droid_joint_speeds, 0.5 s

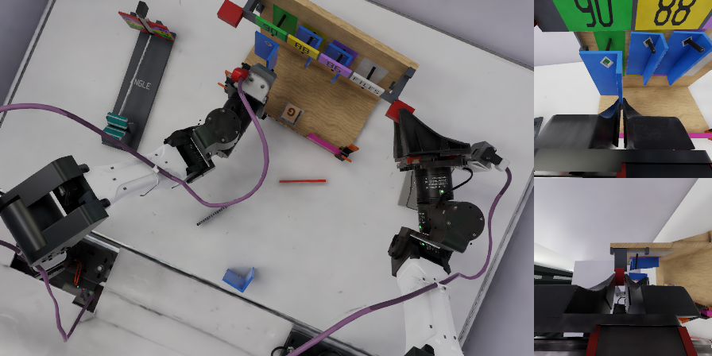R joints -2 107 51 56 -29 90, 492 -205 212, 88 47 0, 0 1 -100, 17. L joints -34 122 64 47 -26 -4, 503 48 105, 98 -14 -15, -14 -99 -1, 5. Camera 288 -41 865, 3 1 -100, 39 -92 0

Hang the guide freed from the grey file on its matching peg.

[0.00, 0.00, 0.00, 0.00, 0.00, 0.00, 0.81, 0.01, 0.01, 0.01, 0.00, 0.01, 0.00, 1.00]
